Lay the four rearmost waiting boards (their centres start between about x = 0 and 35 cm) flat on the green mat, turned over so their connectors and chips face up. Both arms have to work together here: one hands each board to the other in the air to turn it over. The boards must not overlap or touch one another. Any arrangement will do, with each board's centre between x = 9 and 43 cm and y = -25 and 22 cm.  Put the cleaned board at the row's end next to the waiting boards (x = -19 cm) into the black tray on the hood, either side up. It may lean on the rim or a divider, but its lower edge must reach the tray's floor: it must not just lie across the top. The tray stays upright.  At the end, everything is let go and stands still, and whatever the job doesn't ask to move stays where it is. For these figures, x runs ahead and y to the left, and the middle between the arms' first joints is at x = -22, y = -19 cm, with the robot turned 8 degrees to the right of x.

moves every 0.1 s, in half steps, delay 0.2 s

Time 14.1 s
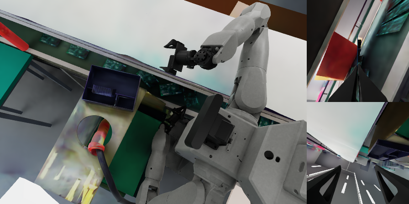C574 R512665351433563539477533408089e620666403 L558779321569509572530586460002e498756177

L460468484494488482498
L451472480493488488498
L443464478490488483498
L438438473491488480499
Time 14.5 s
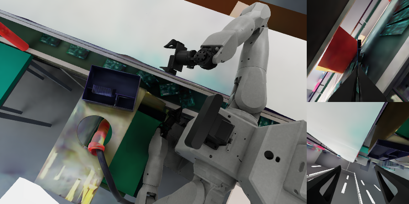C574 R512665351433563539477533408089e620666403 L550775318564508577542580457002e496752170

L433432472493488483499e481464451
L443412473495494487499e477462456
L451396475497498488499
L469386474500504493499
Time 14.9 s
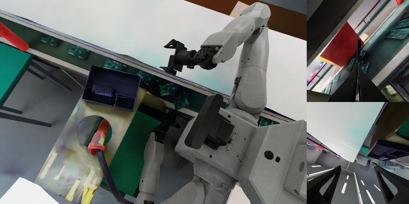C574 R512665351433563539477533408089e620666403 L538765313559507580554570454002e492746162

L474380478503506498499
L477378481505508504499
L486382480506510510499
L493398481506512515499e468470500
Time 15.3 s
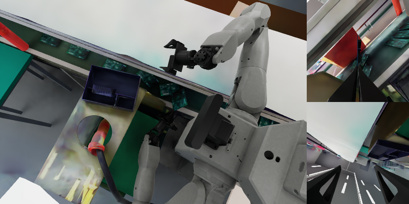C574 R512665351433563539477533408089e620666403 L533744308562506578556567451002e486738157

L493410483507512519499e469476506
L495424487507512519499
L497432488506514522499
L491436489508512526499
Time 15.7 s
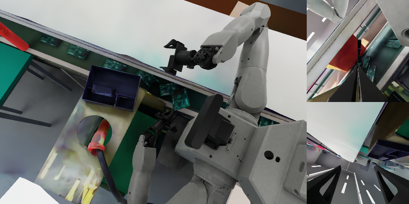C574 R512665351433563539477533408089e620666403 L532727304568512572543574448002e479732157

L486438492509510527499
L488448491505510529499
L489452493506508531499
L484452493506508531499
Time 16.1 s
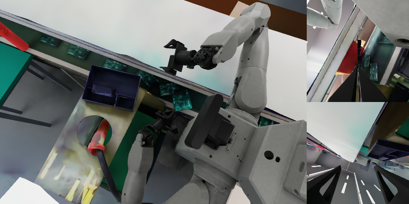C574 R512665351433563539477533408089e620666403 L531717301572523566523581446002e471727160

L483456494506508531499
L479458496507506533499
L479458496507506533499
L479458496506506534499e472472523
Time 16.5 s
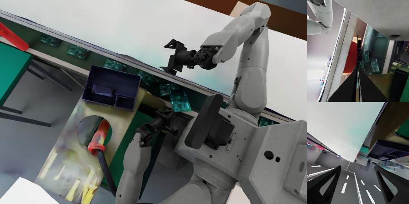C574 R512665351433563539477533408089e620666403 L529710299570537561501585447002e465721164

L477456500507504533499e473472525
L478456501509502532499
L478456501508502534499
L472452504509500536499
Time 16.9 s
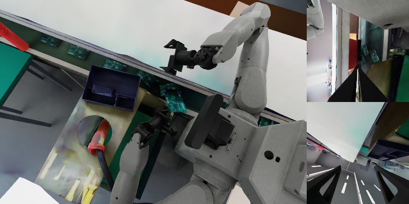C574 R512665351433563539477533408089e620666403 L524704298561552560479584449002e459715168

L471448510511498535499
L472446512512496537498
L470444513514496536499
L471436517516494535499
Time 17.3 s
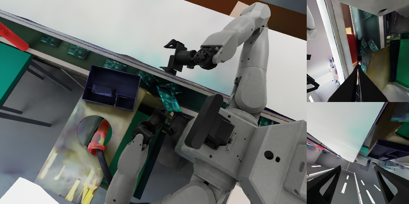C574 R512665351433563539477533408089e620666403 L517697299546563563459578452002e453707173

L468434521517490537498
L468430525518488536499e477468544
L469428527519486533499e478470545
L464432534519482528498
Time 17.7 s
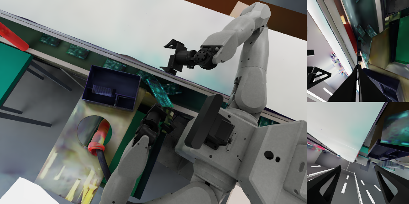C574 R512665351433563539477533408089e620666403 L510687302525567570443569455002e448700179

L461432536518480527498
L456442539515478521498
L450452541513474518498
L461468532509480511499
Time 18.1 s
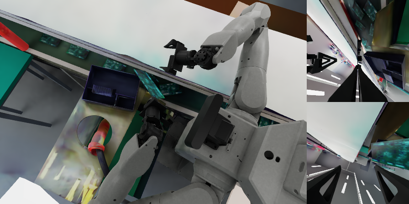C574 R512665351433563539477533408089e620666403 L501675308501561579436561453002e445694188

L461476532506480506499
L448484537504472507498
L455486531503476505498
L460492528502478503498
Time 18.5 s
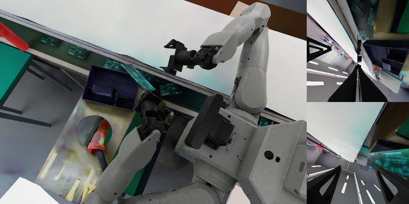C574 R512665351433563539477533408089e620666403 L491670314482558580441558445002e443691195

L448500530501470502498
L460500523501478502499
L467500524501482502499
L465502520501478502499e492462514
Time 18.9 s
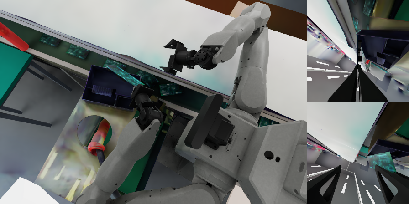C574 R512665351433563539477533408089e620666403 L481672320466559574452556433002e442688201

L462506518498478501499e490454510
L478492513501488502499
L478486510505488504498
L481498511502488503498e495466503
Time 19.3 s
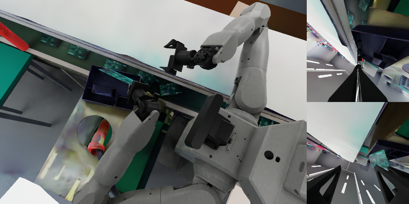C574 R512665351433563539477533408089e620666403 L475676323457561566462555425002e441684205

L484502512500490500498e494458501
L484492509503492501499
L482484508505492504498
L483496507502492503498e496464500
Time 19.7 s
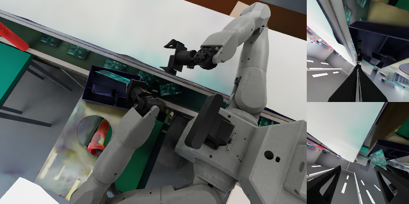C574 R512665351433563539477533408089e620666403 L472678324452562562468554422002e440679206

L489500509501492502498e495456499
L488488507503494501498
L490480506505496501498
L493488504e499484498
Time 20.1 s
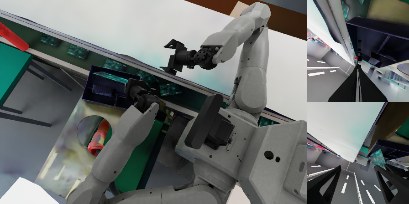C574 R512665351433563539477533408089e620666403 L469679325448562559472553420002e439675206

L498492504e499486498
L498488504
L499488503
L498490501
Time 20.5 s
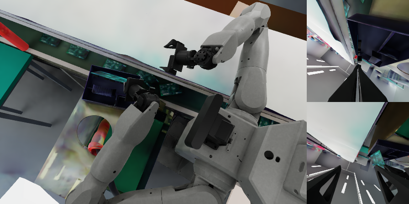C574 R512665351433563539477533408089e620666403 L469678326447562559474554420002e439673206

L498490501
L499494503
hold
hold
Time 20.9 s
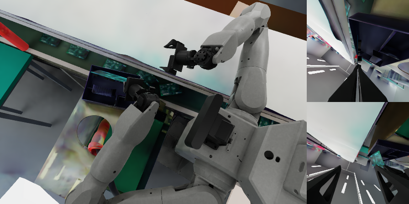C574 R512665351433563539477533408089e620666403 L469677326447561559473554420002e439672206

hold
L496504498
L494510497
L492514493
L492518493e499480482
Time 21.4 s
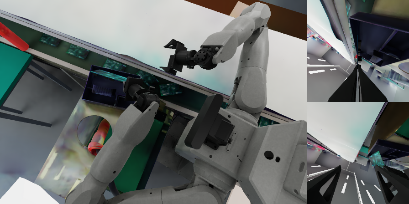C574 R512665351433563539477533408089e620666403 L468677326447560560473555421002e439672206

L493520492e498474480
L495510491
L496498498
L500508500
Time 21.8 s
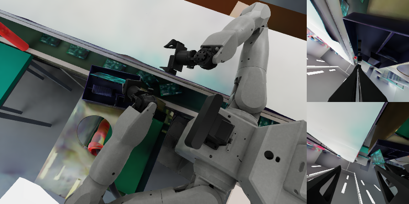C574 R512665351433563539477533408089e620666403 L466681325447561559474554420002e439670203

L502518499e500490496
L502518499e500484496
L502516496
L503508498
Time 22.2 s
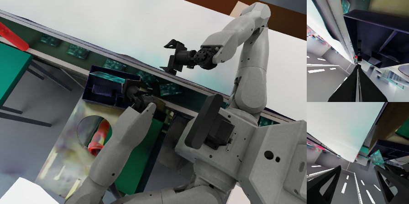C574 R512665351433563539477533408089e620666403 L466682325447560559474555421002e439669202

L502514499
L502516499
L501518497
L502520496e501494497
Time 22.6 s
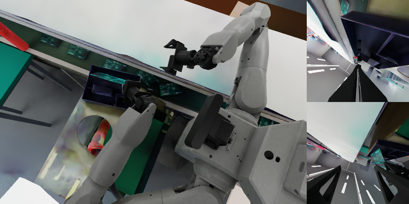C574 R512665351433563539477533408089e620666403 L466683325447560560473555421002e439668201

L503522498e501492497
L502514496
L502508499
L502512499
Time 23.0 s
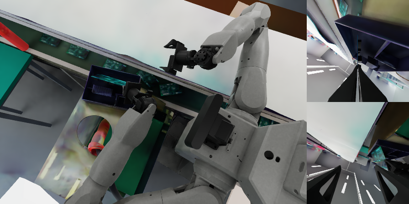C574 R512665351433563539477533408089e620666403 L466688325447561559474554420002e439668201

L502518499
L503518498
L503520498
L503520498
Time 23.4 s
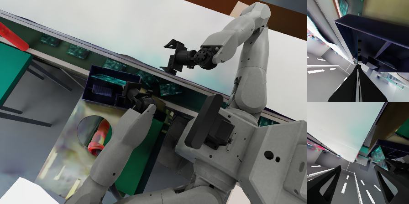C574 R512665351433563539477533408089e620666403 L466688325446560560473555421002e439668201

L503520498
L503518498
L502520496
L502524496
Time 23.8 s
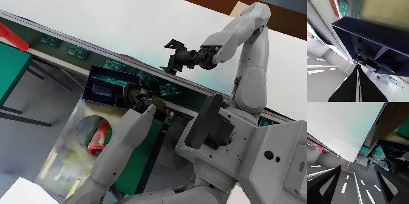C574 R512665351433563539477533408089e620666403 L466690325446560560473555421002e439669200

L502528496
L500500500500500500498
L500500500
hold
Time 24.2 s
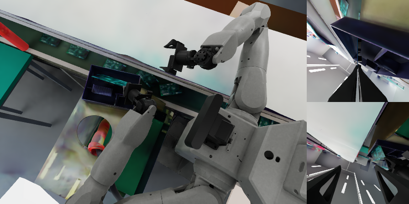C574 R512665351433563539477533408089e620666403 L465691326446558561472556422002e439670200

L503506498
L502506496500500500528
L502506496500500500528
L501506497497500499520
L502504499
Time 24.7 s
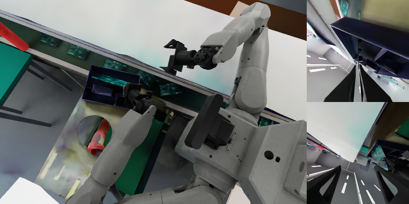C574 R512665351433563539477533408089e620666403 L465691326446558561472557422017e439670200

hold
hold
hold
L512490489
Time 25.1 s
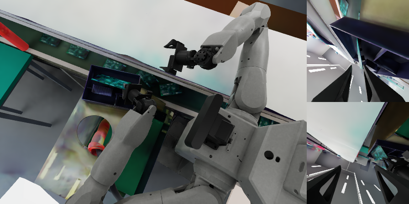C574 R512665351433563539477533408089e620666403 L465691326446558561473556422028e439670200

L521478476
L531458466
L532440463
L518422459503502498500
L504414459501504495500
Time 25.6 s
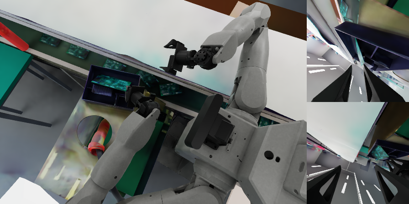C574 R512665351433563539477533408089e620666403 L470687321446559560473555421028e439667198

L468438456497498488517
L444468456492492482517
L455494471493492488509
L452504477495494484524e509498456
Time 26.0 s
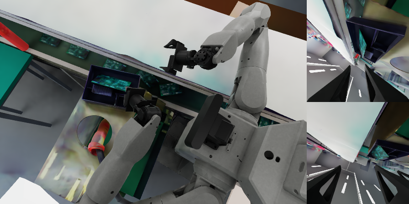C574 R512665351433563539477533408089e620666403 L470672313451562561475557422040e440662191

L447508473493494476524e510502450
L447506473493492481513
L435500471497490483525
L441508470498496476524
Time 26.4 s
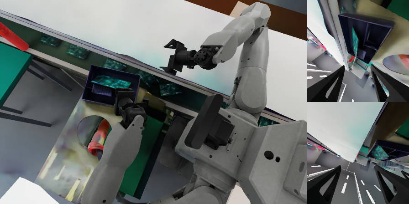C574 R512665351433563539477533408089e620666403 L461673308458572555486555418066e442662181

L450514474496496477513
L437512467499492478500
L439508466503496473500
L449508472502496476500
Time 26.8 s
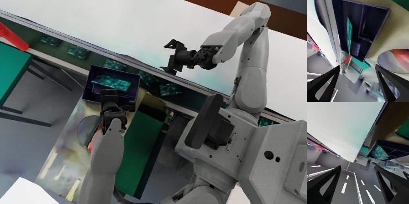C574 R512665351433563539477533408089e620666403 L450674302466578553497555416089e444665173

L439510466504494475500
L440508465509498472500
L451508471508496477500
L441512462508494477500
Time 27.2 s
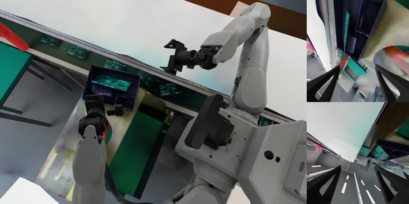C574 R512665351433563539477533408089e620666403 L440675297481581555507557418089e447668165

L443508461513498471500
L452506470510496478500
L443510461511492480500e519524468
L444504463518496476500e521528465
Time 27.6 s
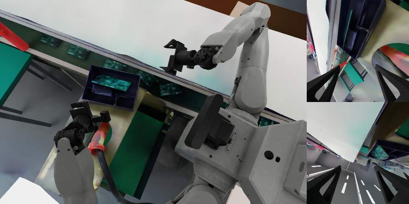C574 R512665351433563539477533408089e620666403 L430675291494579561519561423089e450671158

L458510471513498479500
L447518461511492480500
L446506459521494476500
L462504471518496483500
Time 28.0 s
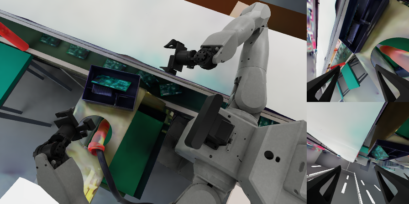C574 R512665351433563539477533408089e620666403 L420675285503573569530565430089e454675152

L450508462514492485500
L448502458521492481500
L465502472516496484500
L455508462517492486500
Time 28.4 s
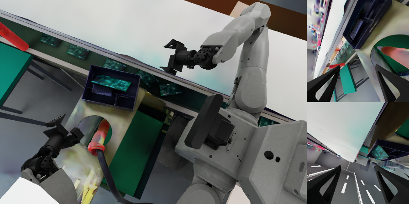C574 R512665351433563539477533408089e620666403 L413675279510562578540569440089e457676146

L450500457525492483500
L465504467517494486500
L457510458515490487500
L452498456525490483500
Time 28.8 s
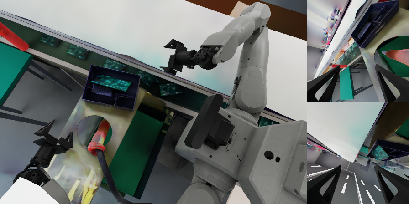C574 R512665351433563539477533408089e620666403 L404674273513548587551572453089e461678142

L465502467518494487500e513514486
L461510460515492489500e514514485
L466504464519492489500
L466506464519490489500
